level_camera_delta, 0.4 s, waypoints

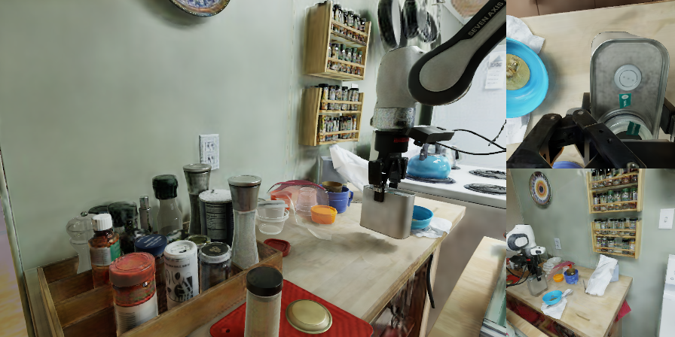R 338 201 640, 1 100 -2, -82 0 -58, 61. Camera 321, 0 20 98, 100 -1 0

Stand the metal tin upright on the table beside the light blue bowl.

R512505511501497501460
